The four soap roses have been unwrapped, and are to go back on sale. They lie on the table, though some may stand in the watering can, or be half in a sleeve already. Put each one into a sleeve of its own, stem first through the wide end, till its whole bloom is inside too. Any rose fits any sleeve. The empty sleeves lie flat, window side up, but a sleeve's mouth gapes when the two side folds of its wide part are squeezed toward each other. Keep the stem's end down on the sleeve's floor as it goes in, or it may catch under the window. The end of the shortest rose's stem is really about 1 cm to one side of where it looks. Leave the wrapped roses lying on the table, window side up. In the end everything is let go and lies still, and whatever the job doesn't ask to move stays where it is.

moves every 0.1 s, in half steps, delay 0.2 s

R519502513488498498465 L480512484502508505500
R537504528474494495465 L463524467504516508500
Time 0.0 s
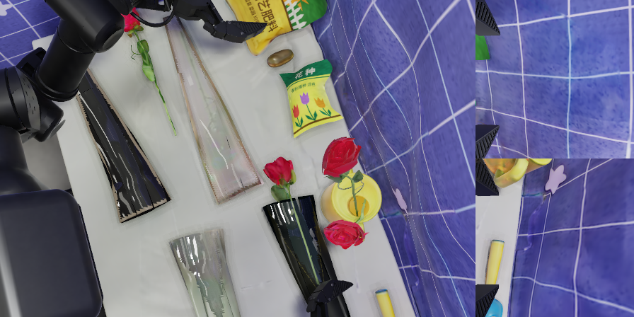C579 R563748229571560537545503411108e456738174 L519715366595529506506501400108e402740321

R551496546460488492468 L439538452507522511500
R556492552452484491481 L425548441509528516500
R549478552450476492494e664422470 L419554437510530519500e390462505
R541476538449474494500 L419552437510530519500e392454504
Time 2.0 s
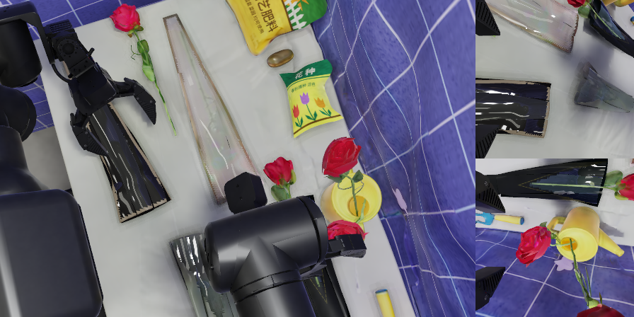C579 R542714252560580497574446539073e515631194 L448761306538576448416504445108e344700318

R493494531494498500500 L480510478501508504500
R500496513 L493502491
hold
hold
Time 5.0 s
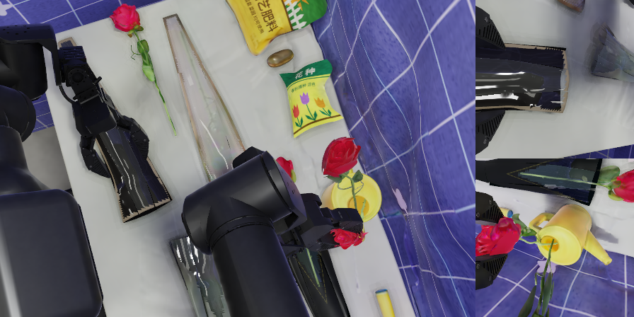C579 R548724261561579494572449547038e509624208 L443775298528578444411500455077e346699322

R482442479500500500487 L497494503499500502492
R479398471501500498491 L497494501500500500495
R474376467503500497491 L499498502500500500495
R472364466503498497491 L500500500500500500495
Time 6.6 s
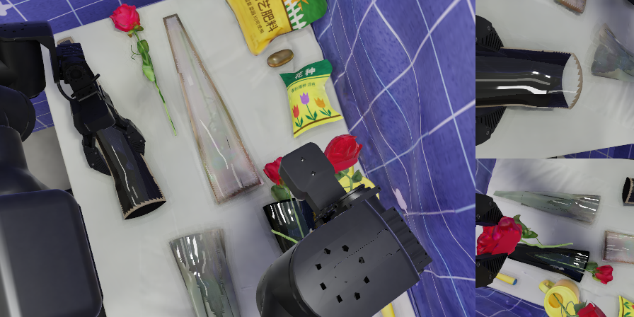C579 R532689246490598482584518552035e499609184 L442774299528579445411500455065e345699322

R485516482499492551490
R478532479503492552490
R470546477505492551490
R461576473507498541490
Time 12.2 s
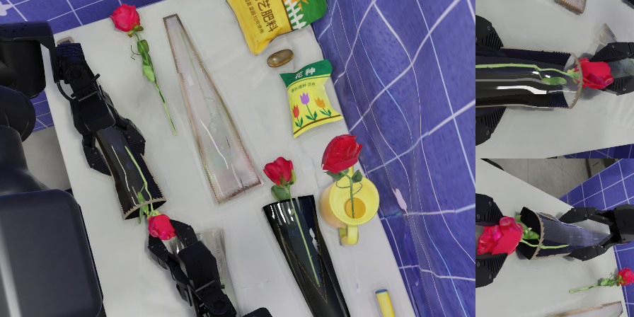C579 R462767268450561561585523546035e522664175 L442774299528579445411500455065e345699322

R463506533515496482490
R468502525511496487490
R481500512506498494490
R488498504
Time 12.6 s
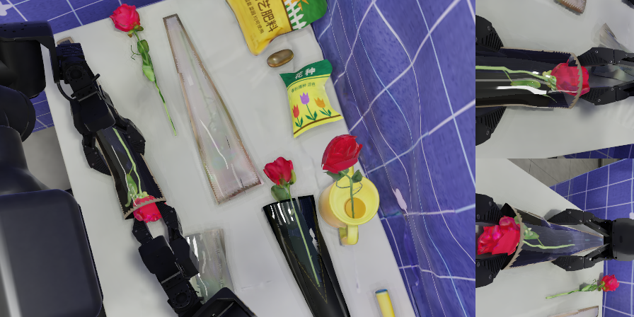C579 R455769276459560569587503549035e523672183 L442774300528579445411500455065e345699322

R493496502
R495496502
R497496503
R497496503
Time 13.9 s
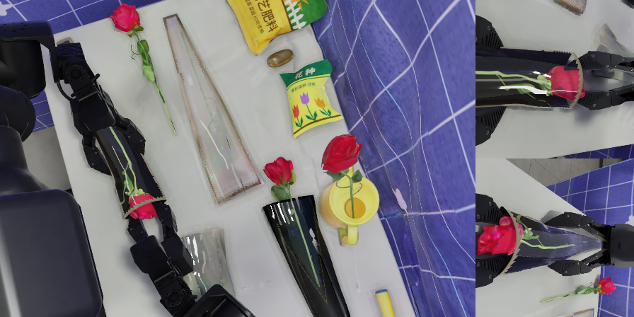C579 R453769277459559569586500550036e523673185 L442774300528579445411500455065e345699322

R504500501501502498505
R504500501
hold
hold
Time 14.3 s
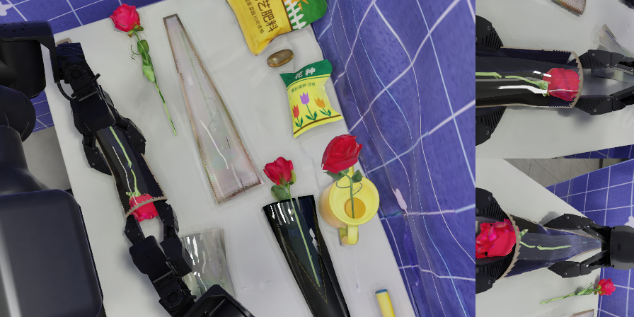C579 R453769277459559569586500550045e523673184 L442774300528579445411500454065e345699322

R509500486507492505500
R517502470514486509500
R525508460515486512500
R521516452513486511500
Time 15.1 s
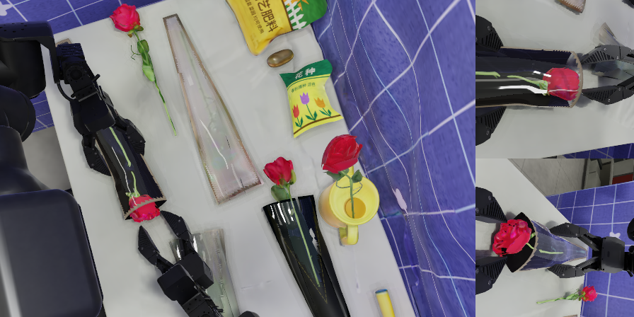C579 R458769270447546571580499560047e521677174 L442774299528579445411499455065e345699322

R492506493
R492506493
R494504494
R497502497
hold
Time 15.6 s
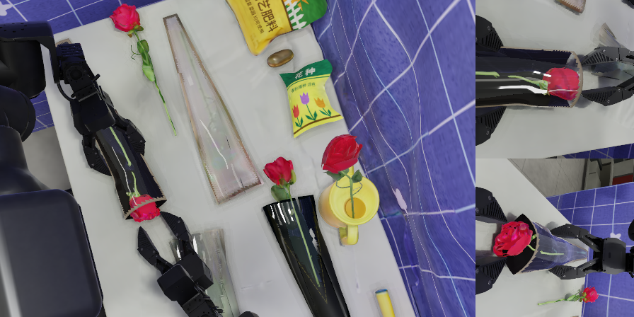C579 R457769270447547571580500560047e521677174 L442774299528579445411500455065e345699322

hold
R501508498500500500460
R500512500500500500460
R494508511500504500468
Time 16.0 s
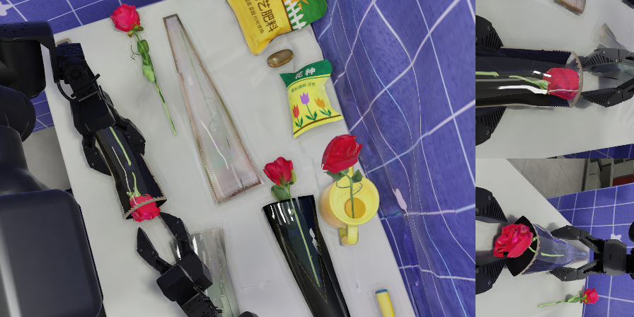C579 R457769269447547571580500560043e521678175 L442774299528579445411500455065e345699322

R489500526500508500487
R481494534500510500500
R480492537500508500500
R477492541502508501500
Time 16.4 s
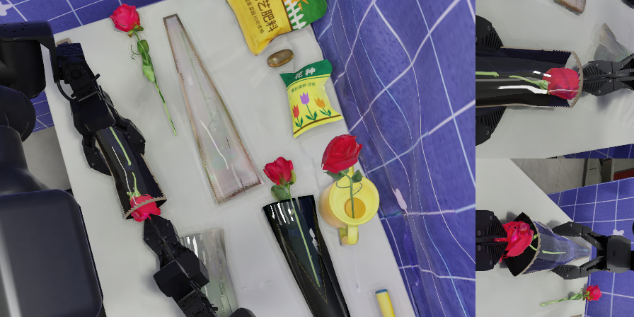C579 R456771272450547572582500557005e520680176 L442774299528579445411500455065e345699322

R478494543502510501500
R479496535
R480496531
R490498522
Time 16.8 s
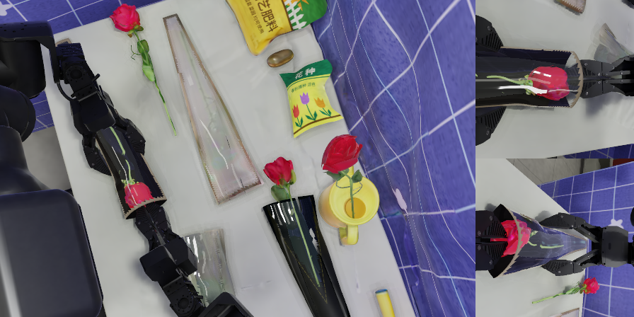C579 R452770280454547575586500552004e521683181 L442774299528579445411500455065e345699322

R495498515
R512494491
R523492472
R535484449495500496500
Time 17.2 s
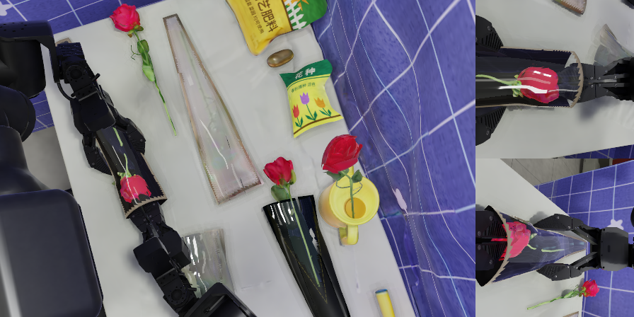C579 R449771282454547575585501552004e521683183 L442774300528579445411500454065e345699322

R538476435490500492500
R534460453487502489500
R523456470483502488500
R516458486487500489500
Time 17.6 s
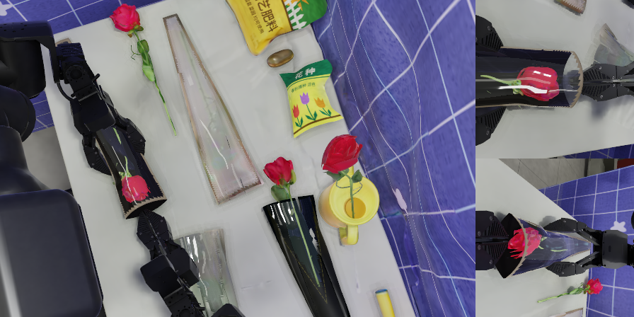C579 R455767272455552573586501552004e521675176 L442774300528579445411500455065e345699322

R514468490490500492500
R510482495495500496500
R504490499
hold
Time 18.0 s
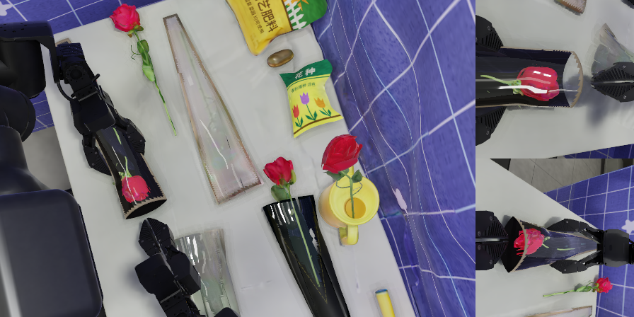C579 R457761268459561568586501551004e522663174 L442774300528579445411500455065e345699322

hold
R504500501
R504500501
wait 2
R516488504498492489540 L500500500500500500540
R528474504497482480540 L500500500500500500540
R541452510498470470540 L500486500500500500537
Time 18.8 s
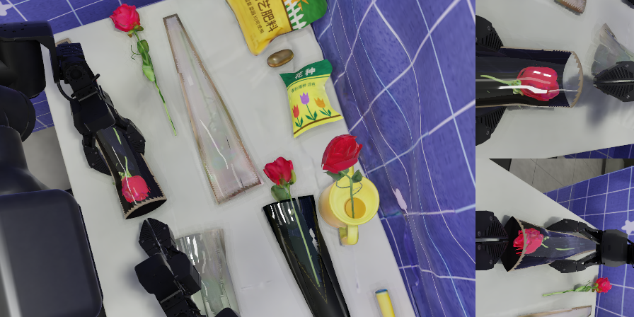C579 R458760268459562567585500552008e521660174 L442774299528579445411500455068e345699322

R552446510496464463540 L500472500500500500519
R557440514498462459531 L503454503503500499507
R558442515496464458521 L503446503
R557442512496462458509 L503442503498500499500
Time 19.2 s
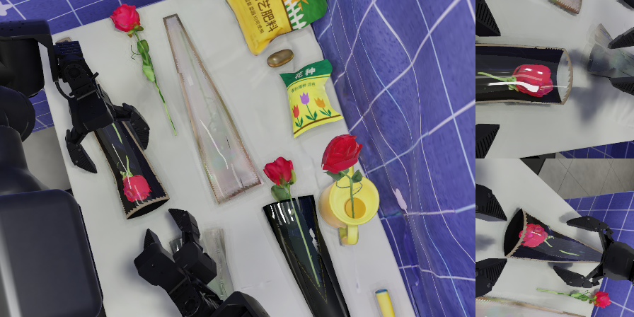C579 R466752269460573556571486569058e519643178 L442770299527578444411499455107e345698322

R557442512496462458500 L502444505493500502500
R561444513498464459500 L510448508490502503500
R560442515498462459500 L520448509489504500500
R558442515496462458500 L536458511490504498500
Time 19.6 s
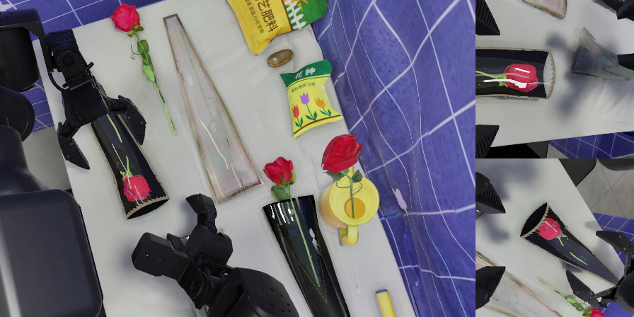C579 R477742270469585543544472585072e511624182 L441759299526576441410496456108e344697322

R558442515496464458500 L547470512490504498500
R557442514496464458500 L557486514494504498500
R557442514495462460500 L561498513497504497500
R555442513495462460500 L562504510499504496500
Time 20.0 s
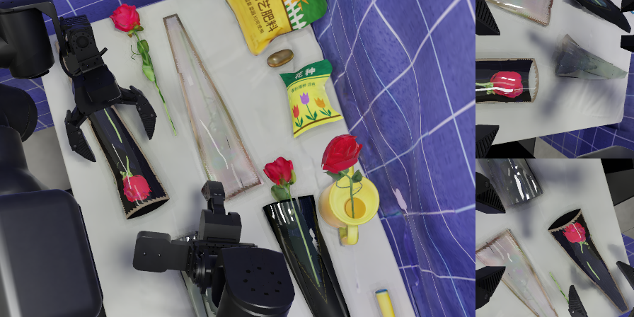C579 R488731272484593534511468594072e502613184 L448751300523571434409492459108e350703330

R557442514497464461500 L561510509501502496500
R557444514495464460500 L561512509504502495500
R557444512495464460500 L561514509506502496500
R555442513495462460500e482488496 L561514509508502496500
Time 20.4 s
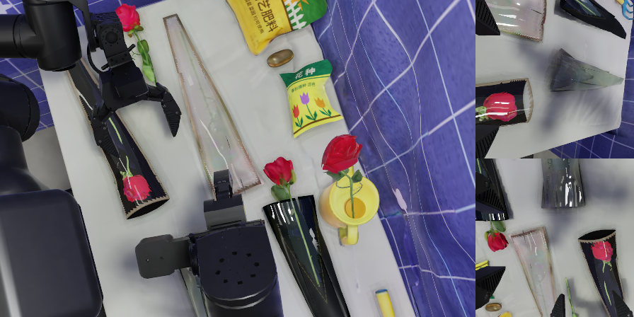C579 R500720274503596529477473593072e495606185 L460752301523570433408493462108e361708341

R555442513495464460500e488492491 L558514510507502498500
R553442517496464463500 L557516512507502498500
R553444517496464463500 L559518513507500498500
R555444518495464460500 L558520515507500498500
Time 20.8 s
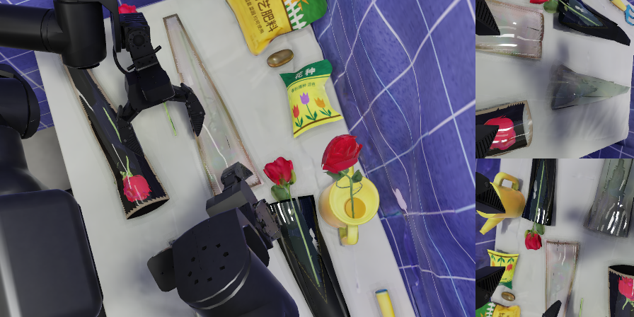C579 R511709276522593528447487584072e491603185 L471755303523573436407497463108e372710350

R551444518495462462500 L556520516507500498500
R550444520495462462500e505504493 L555522518507500498500
R551446523495464462500e510508489 L555526520506500500500
R542454524497466467500 L548526521506498500500
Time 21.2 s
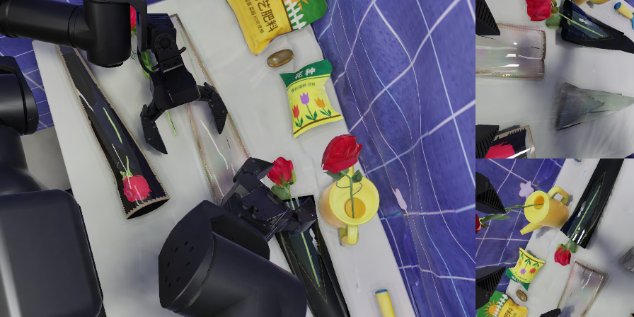C579 R521699278537587532428505569072e488601185 L480759305523575438407499464108e382711356

R539458522496468471500 L543526522506498500500
R531468515497476478500 L532520518
R522476514498484482500 L524514515
R509490505499492491500 L514506507
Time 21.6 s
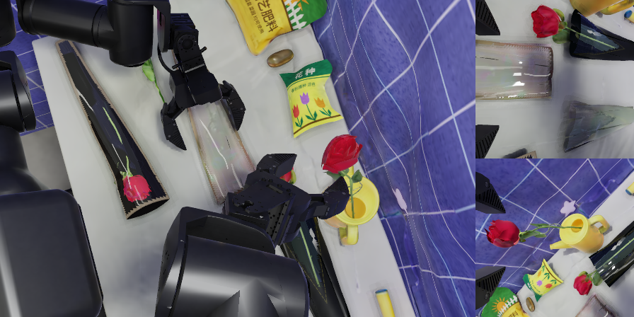C579 R532689283550576541417529547072e489601184 L490764309523578442407500464108e392713358

R501496503e508506496 L508502503
R497500501e508506496
hold
L503500503
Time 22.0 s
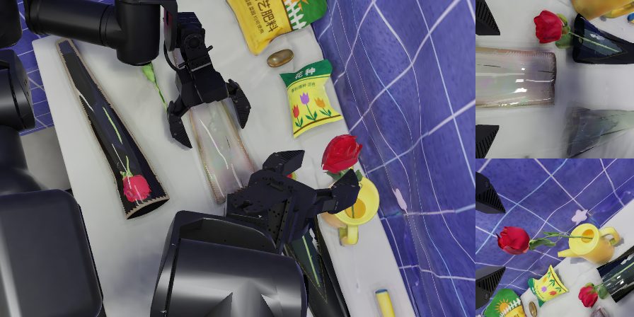C579 R534686284553573543416535543072e489602183 L492766310522578442407500464108e394714358

hold
hold
hold
hold
hold
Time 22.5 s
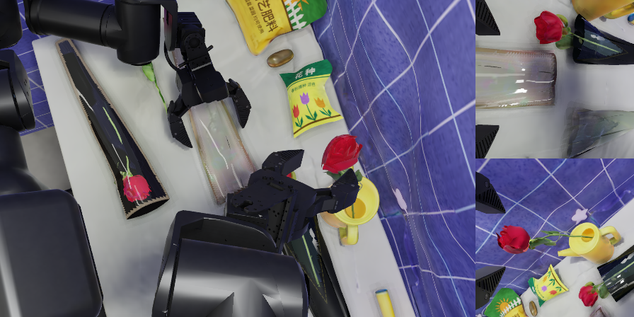C579 R534686284552573543416534543072e490602183 L492766310523578442407500463108e394714358

R509514505 L505510493
R517526511 L507522486502498501500
R524540515 L507536481
R529546519 L507542481
R527544518 L502540488
R524536517 L498534493
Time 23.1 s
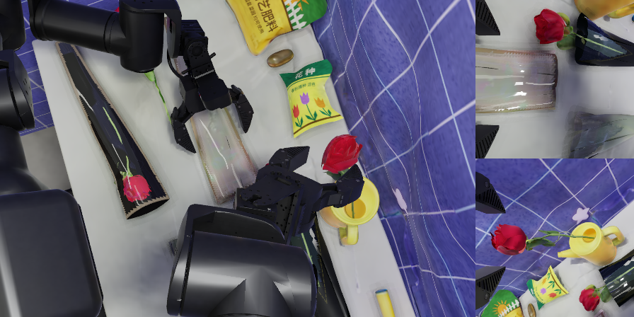C579 R538691287553573544416535542072e493604186 L494771308523579443407501463108e395716357

R517526512 L498526499
R514520509e525522507 L499520497
R507510505e519516500 L499510497
R501504503 L499504497
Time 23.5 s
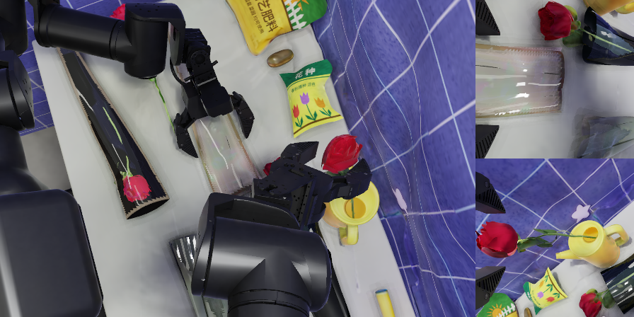C579 R542698290553573543416535542072e497607191 L494777307523579443407500463108e396718355

hold
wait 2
R502498501500500500491 L498500499500500500491
R502498501500500500491 L498500499500500500491
R502500501500500500482 L498498499500500500482
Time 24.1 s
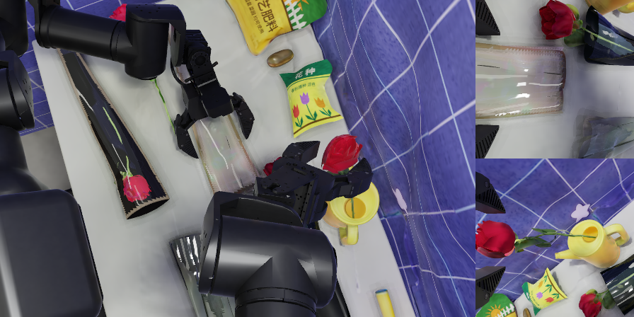C579 R542699290552574543416535542071e499609191 L494777307523579443407500463108e396719355

R500500500500500500482 L498498499500500500482
R500500500500500500482 L500496500500500500482
R500500500500500500482e511510493 L497498501499500502482
R500500500500500500482e513512492 L496498505501500503482
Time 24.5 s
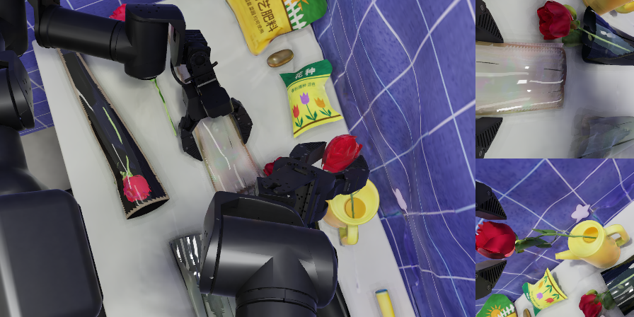C579 R542699290552573543416535542053e499609191 L494776306524579443407501463094e396719355

R500500500502500501482 L494496506501500503482
R500500500500500500482 L493496508501498503482
R500500500500500500485 L493496508501498503482
R495468502500500500487 L493498508501498504485
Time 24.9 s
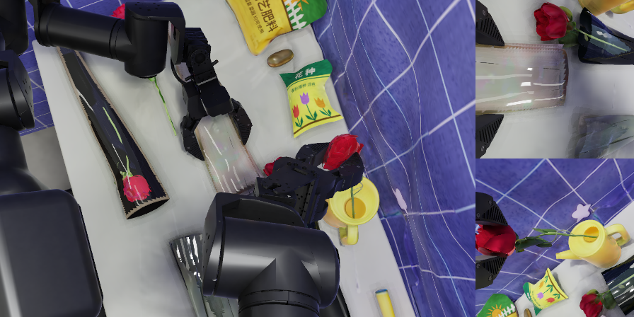C579 R542699290552573544416534542037e500610190 L494774307524578442407501464087e396718355

R489436507500500500491 L493500508501498504487
R485388518503500499491 L491504507501498504489
R481366523503500499491 L492506505501498504490
R482356526503502499490 L492510505501498504491
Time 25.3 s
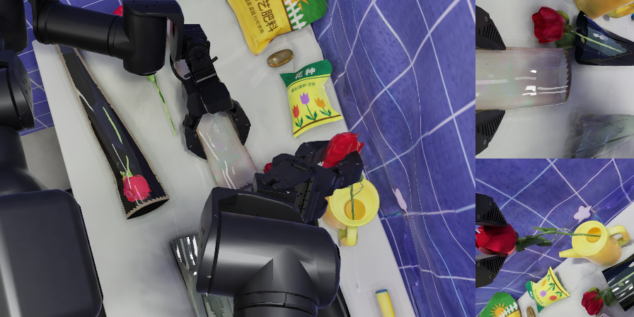C579 R540691290551575543416534542035e497607190 L494772307524578442407502463079e396717356

R481362523500502500490 L492510505501498504492
R492404505495518513490e470484549 L492510505501498504492
R500442489492534527490e486500569 L492512505
R510474472494542530490 L492508505
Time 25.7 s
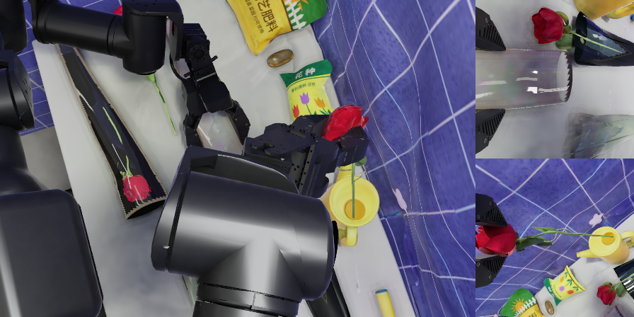C579 R536667293550577540416532544035e487601195 L494771307524578442407501463077e396717356

R519484458497544526490 L492506505
R527498442498546525490 L492506504
R531508437498548523490e517508495 L492508504
R531524431496550522490e527510478 L492508504
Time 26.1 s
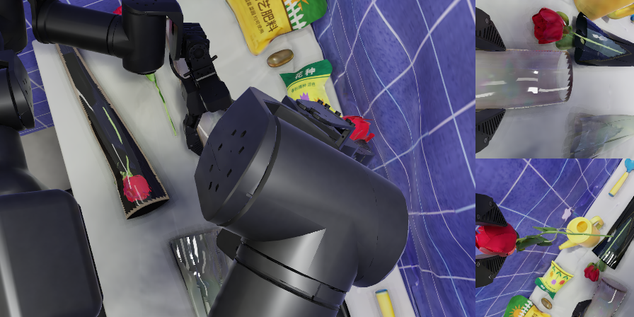C579 R536662287541588524427516566035e485600205 L494771307524578442407501463077e396717356

R524538434499548525490 L492508504
R522552433498548523490 L492508504
R523554430499548521490 L492508504
R523556432499548521490e534516448 L492508504
